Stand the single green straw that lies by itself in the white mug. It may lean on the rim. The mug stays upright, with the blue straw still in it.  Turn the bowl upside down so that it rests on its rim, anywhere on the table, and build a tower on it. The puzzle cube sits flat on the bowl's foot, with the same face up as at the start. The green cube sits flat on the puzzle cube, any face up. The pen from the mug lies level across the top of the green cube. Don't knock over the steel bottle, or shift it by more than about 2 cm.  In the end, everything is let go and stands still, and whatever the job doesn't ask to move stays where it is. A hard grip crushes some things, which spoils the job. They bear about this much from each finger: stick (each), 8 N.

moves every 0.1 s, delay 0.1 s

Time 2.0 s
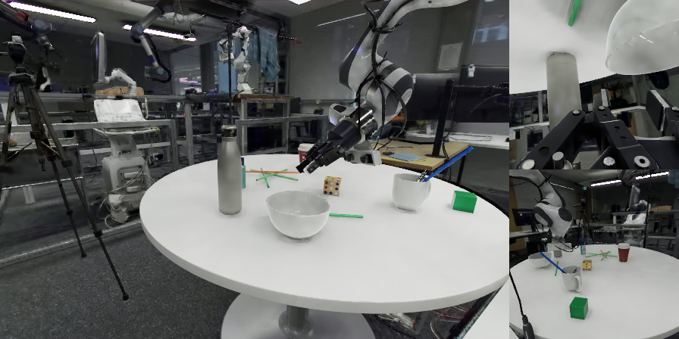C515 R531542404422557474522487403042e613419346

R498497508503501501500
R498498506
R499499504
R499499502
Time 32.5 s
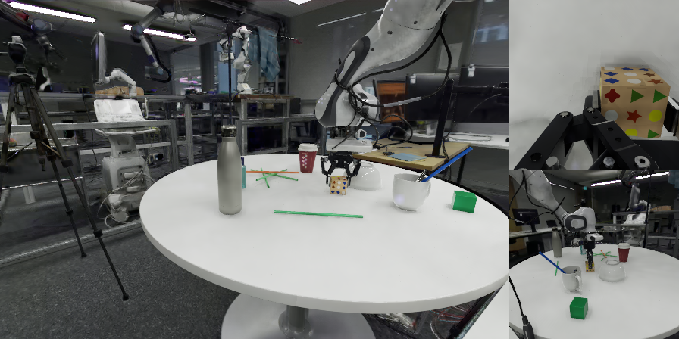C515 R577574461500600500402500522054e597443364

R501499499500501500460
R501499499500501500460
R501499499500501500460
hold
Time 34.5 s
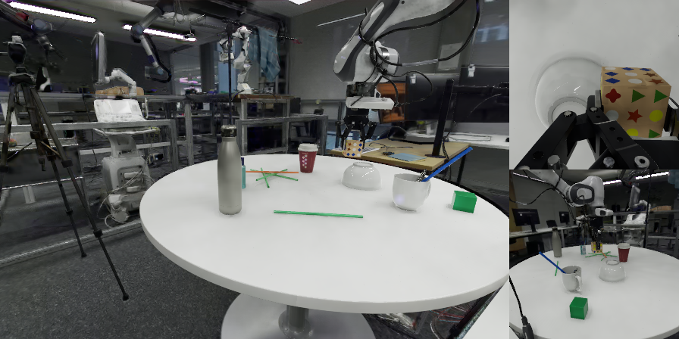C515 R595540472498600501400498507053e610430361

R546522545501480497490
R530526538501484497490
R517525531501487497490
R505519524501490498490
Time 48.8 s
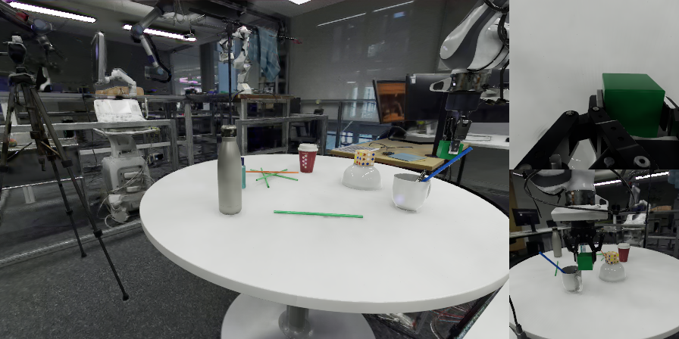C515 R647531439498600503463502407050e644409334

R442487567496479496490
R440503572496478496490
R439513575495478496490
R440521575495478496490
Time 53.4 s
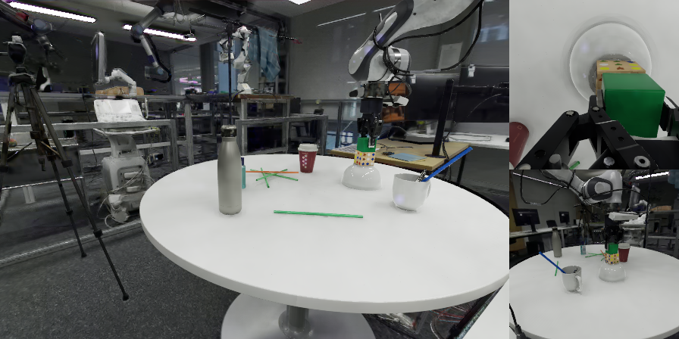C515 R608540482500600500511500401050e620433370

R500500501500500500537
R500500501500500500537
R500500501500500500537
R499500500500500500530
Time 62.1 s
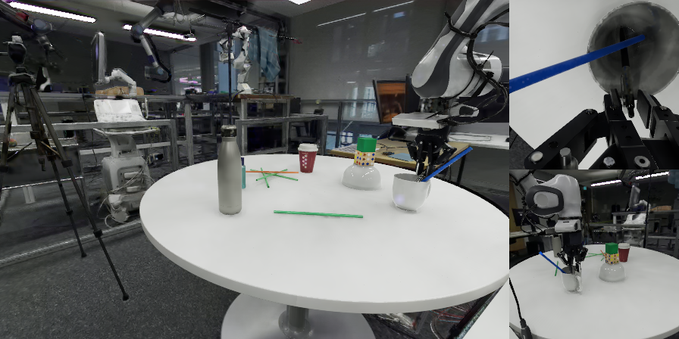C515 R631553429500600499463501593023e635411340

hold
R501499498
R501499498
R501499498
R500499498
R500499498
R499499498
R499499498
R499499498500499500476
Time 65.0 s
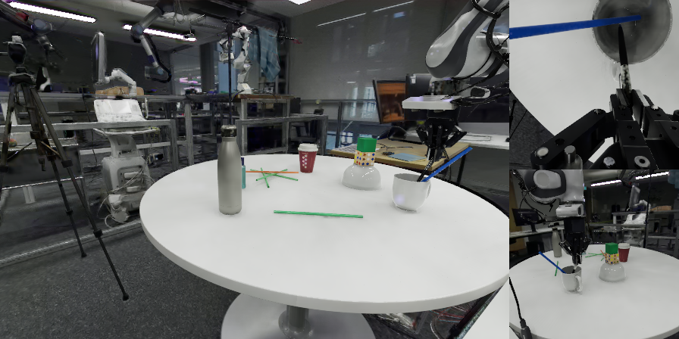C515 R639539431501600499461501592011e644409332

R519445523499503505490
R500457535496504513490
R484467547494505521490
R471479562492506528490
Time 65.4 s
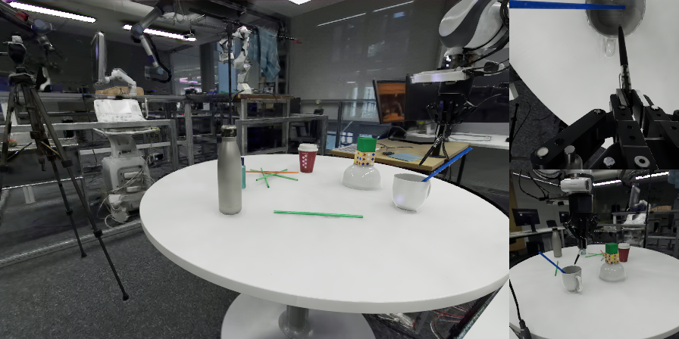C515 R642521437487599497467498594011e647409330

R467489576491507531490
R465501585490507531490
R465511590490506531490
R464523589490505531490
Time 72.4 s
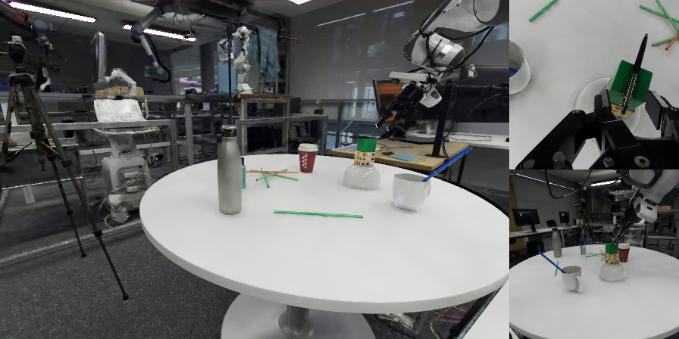C515 R616522478439575475446484582031e635440379

R439488433518461492493
R441488430517462494500
R442489429516462496500
R442489429515462497500
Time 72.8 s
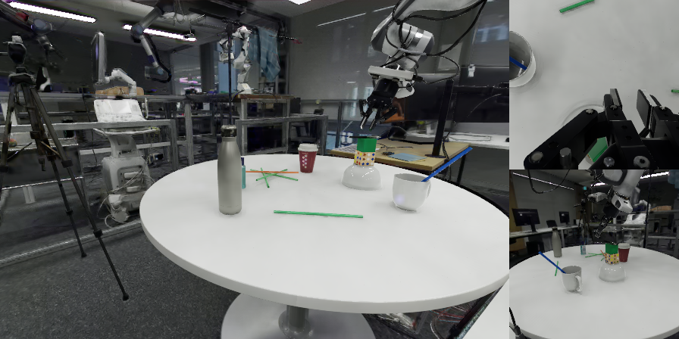C515 R594521463459586469417478551023e623430368

R443490430515461498500
R444491431515459498500
R445491432515458498500
R445492434515457499500
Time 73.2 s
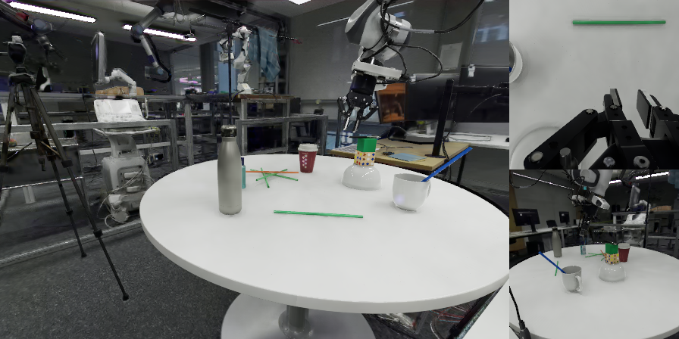C515 R573521445475592469403477510023e618422355

R446492436515456499500
R448495439515454500500
R450498442516452500500
R454505446516449501500
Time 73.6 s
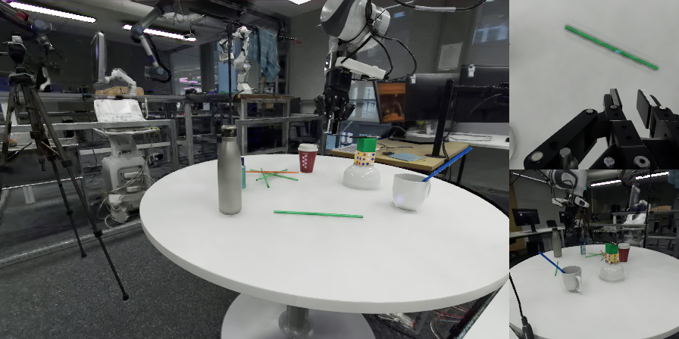C515 R552522428490596475409480462023e616418345

R457511450516447501500
R467527459515447501500
R475541467514448501500
R490558480512454500500
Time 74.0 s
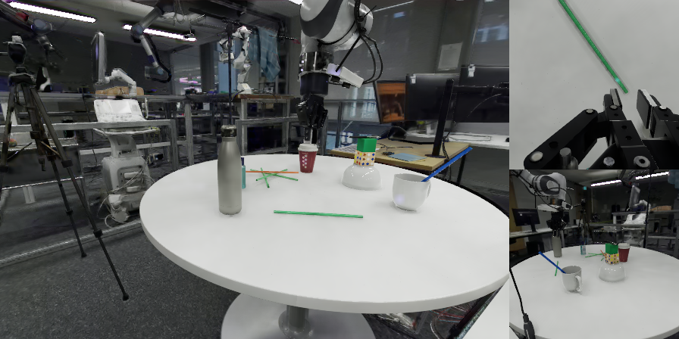C515 R538528416498599486437488423023e613417340

R500570491510459500500
R507569499508467500500
R508563503507472500500
R507545504505479500500
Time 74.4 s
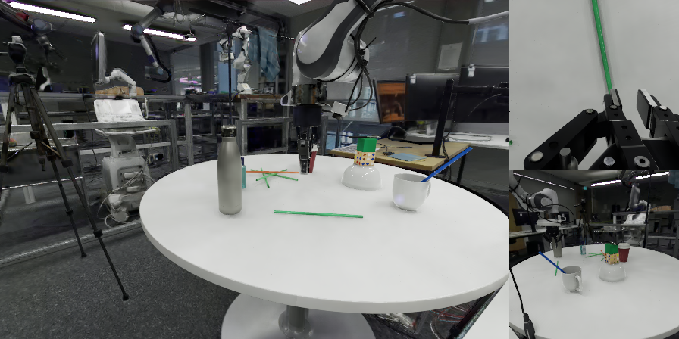C515 R535549411500600496472496404023e607420341

R505529504504484500500
R503512504502490500500
R503500504501494501500
R503494504501496501500
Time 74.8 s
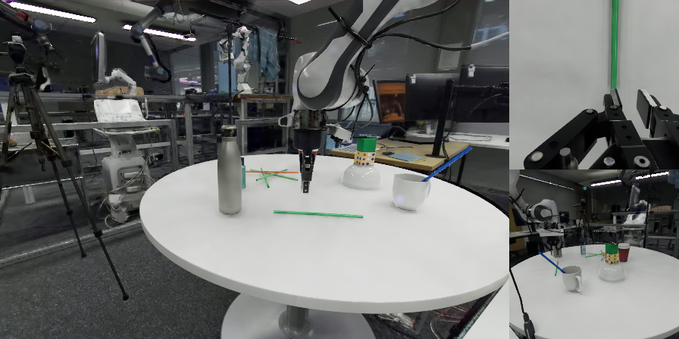C515 R536560411501600500486500401023e602424344

R503493503
R503493502
R504493502
R504493501
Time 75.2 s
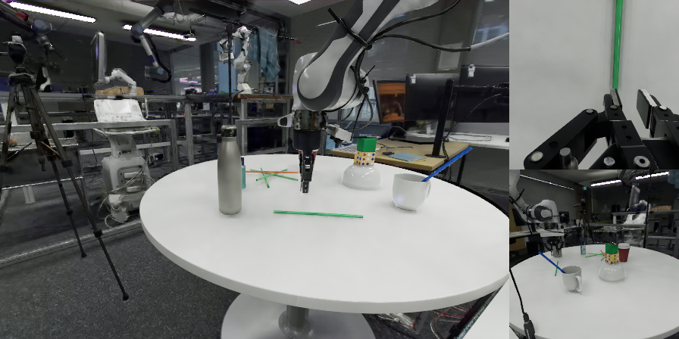C515 R535560411501600500488500401023e602424344

R503493501
R503494499
R502496497
R502499497
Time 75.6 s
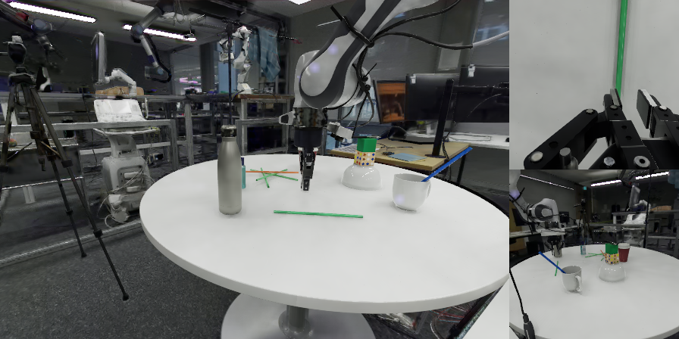C515 R536559412500600501489501401023e604424345

R501500497
hold
hold
hold
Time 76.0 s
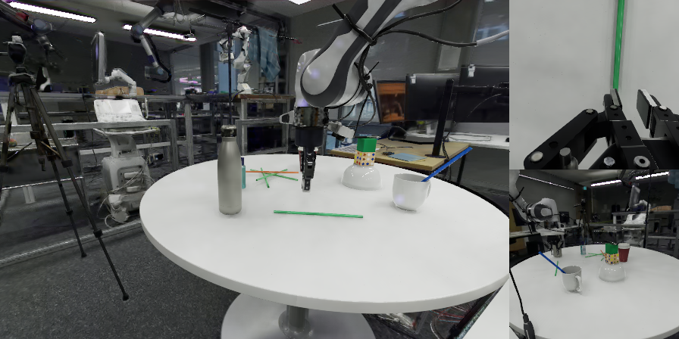C515 R536559411500600501489501401023e604423344

hold
R500508501
R500516501
R500524501
R498531502
R496536503
R495537504
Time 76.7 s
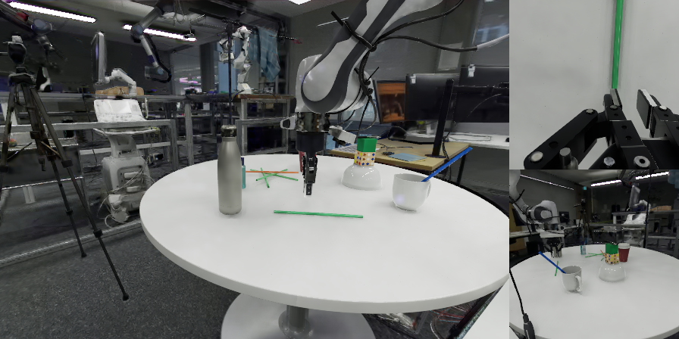C515 R538564410501600500489500401023e602425346

R495533505
R495527506
R494522506
R493518506
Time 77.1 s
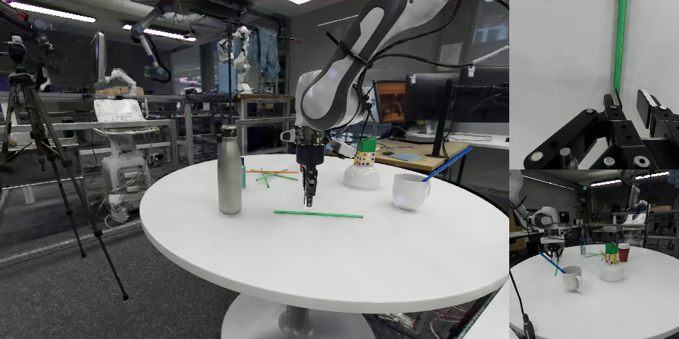C515 R538571410502600500489501401023e600428348

R492517506
R492517506
R492517506
R492517507
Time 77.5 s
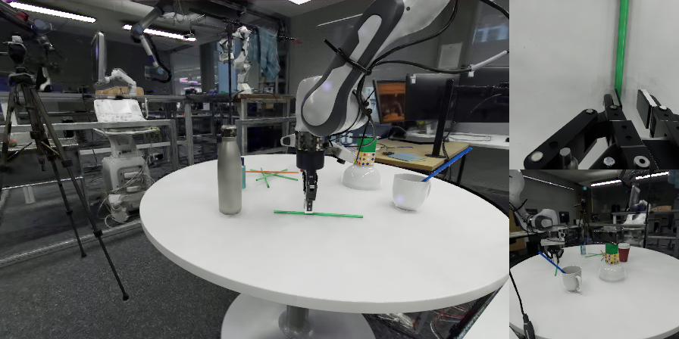C515 R539574410502600501490501401023e599429349

R491514507
R491511507
R491509507
R491508507
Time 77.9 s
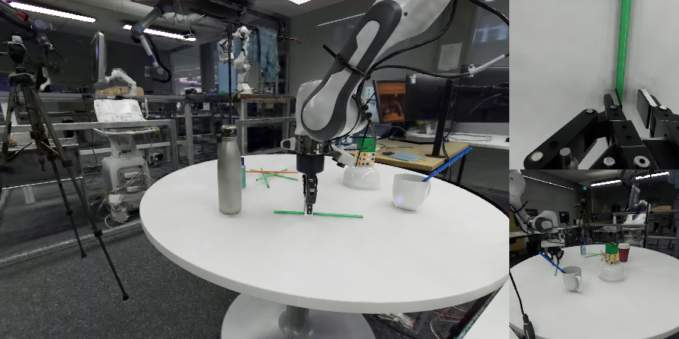C515 R539576410502600501490501401023e598430349

R491507507
R491507506
R493507506
R495506504
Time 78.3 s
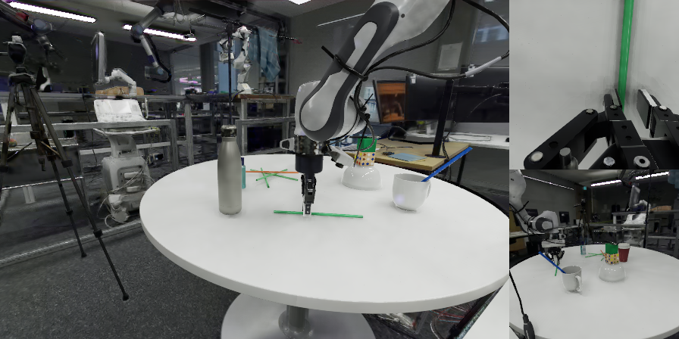C515 R537576411501600501489501401023e597431350

R497504502
hold
hold
hold
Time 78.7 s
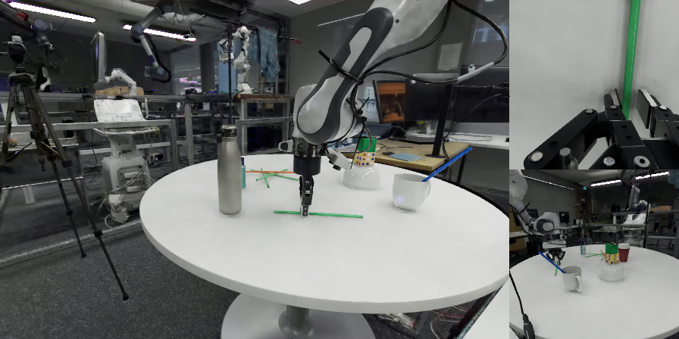C515 R536578412500600501489501401023e596433351

hold
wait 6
R501499499499500499484
R501499499499500499484
R501500499499500499486
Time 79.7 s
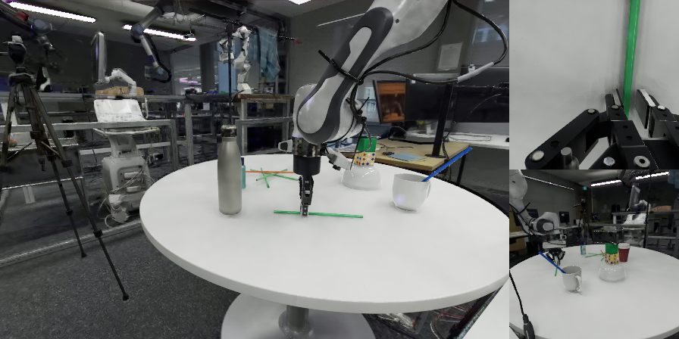C515 R536578412500600501489501401011e596433351

R502500500
R502500500
R502500500
R502500500
R502500500
hold
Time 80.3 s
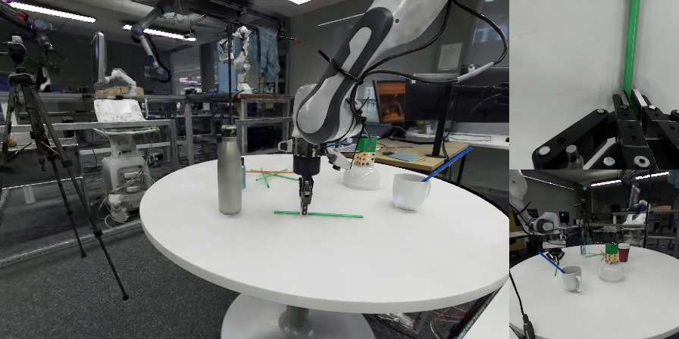C515 R536578411500600500489500401007e596433351

hold
hold
hold
R500499501
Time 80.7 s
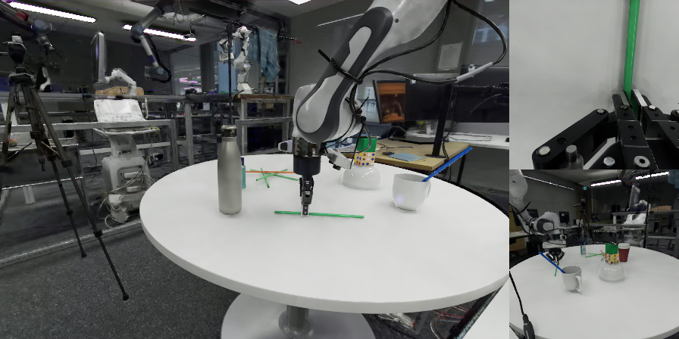C515 R537578411501600499489500401007e596433351

R500490501
R500482501
R500471501
R500461500
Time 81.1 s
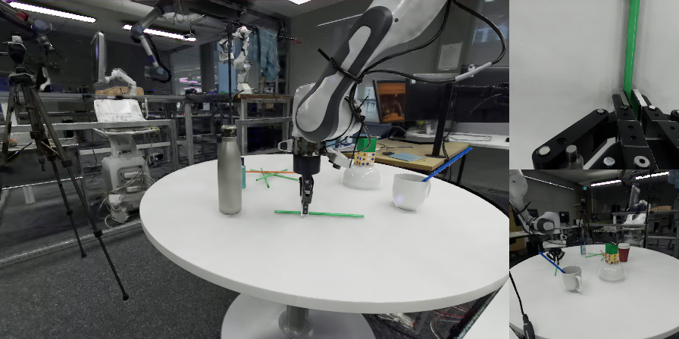C515 R536577412501600499489499401007e597432351

R500460499
R501464498
R503475497
R504485497
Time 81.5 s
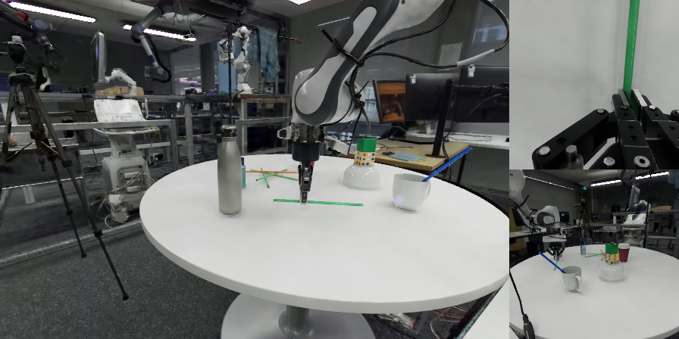C515 R535568412500600498488498401007e600429349

R505492497
R505494496
R505495497
R505494497
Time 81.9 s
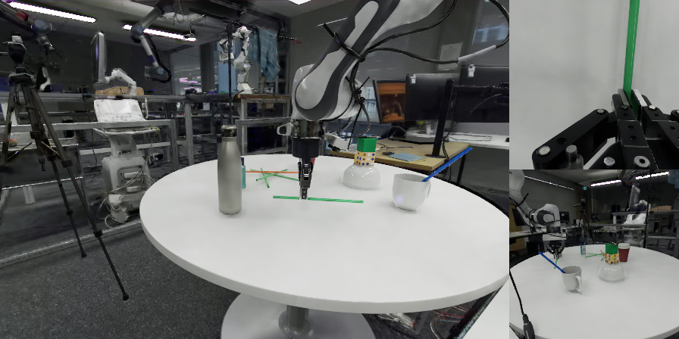C515 R535566412500600498489498401007e600428348

R504494497
R503494497
R501496497
R500498498
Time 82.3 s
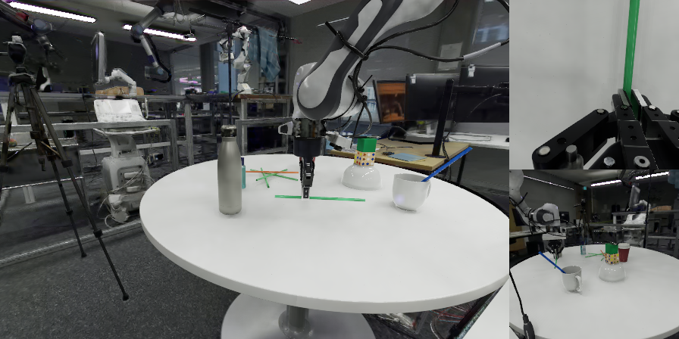C515 R537565412501600499490499401007e601427347

hold
hold
R499502502
R499502502
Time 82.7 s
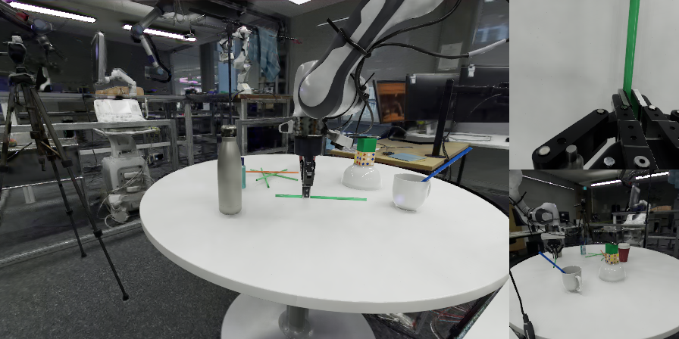C515 R537565411501600500489500401007e602425346

R499502502
R498502502
R498502502
R498502501
R498502502
R501490502499500501500
R505478503498501501500
R511453504495502501500
R517431504492502501500
R523413504489502502500
R526403503487502503500
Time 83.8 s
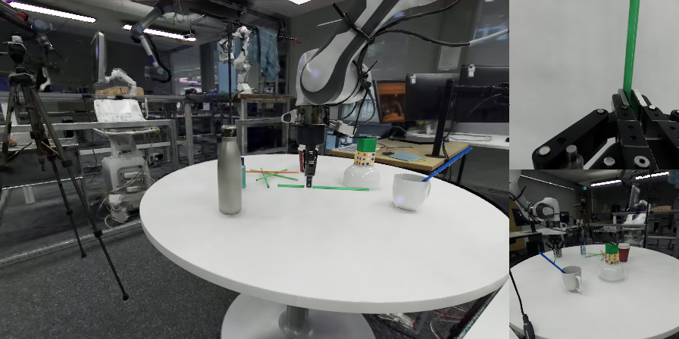C515 R540552414501600497486497401007e608421344

R533404503484502507500
R538408503481502510500
R546420506479502516500
R552430510477502520500
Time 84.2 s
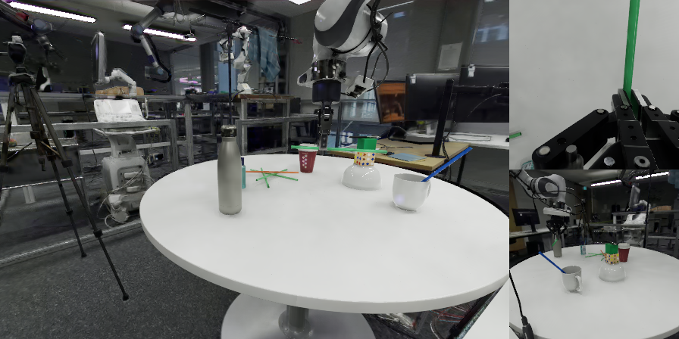C515 R549528417496599485481485403007e619415340

R557450513478502528500
R559465515480502533500
R558480516486502539500
R557488515492502543500
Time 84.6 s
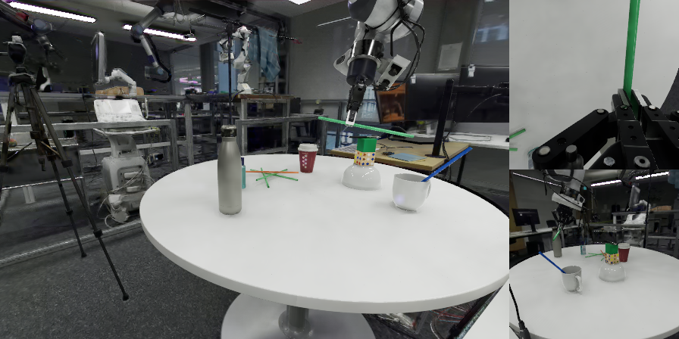C515 R571513424467588466483459410007e631412340

R553494514499503545500
R551496514505503546500
R548496515512505546500
R546496517517506546500
